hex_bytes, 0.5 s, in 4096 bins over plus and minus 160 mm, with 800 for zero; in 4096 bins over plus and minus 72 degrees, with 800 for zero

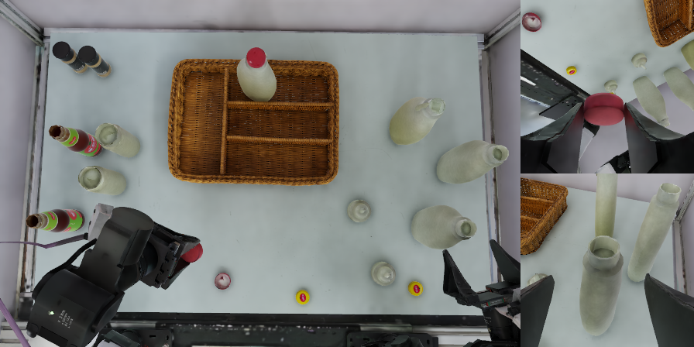R 399 780 -64, -23 5 97, 97 -5 24, 84. L -129 714 -57, 25 94 23, 42 -32 85, 37. Camera 1008, 0 99 11, 100 0 0

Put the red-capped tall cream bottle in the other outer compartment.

7537D97DE7E67F9810000800800800800800800B00
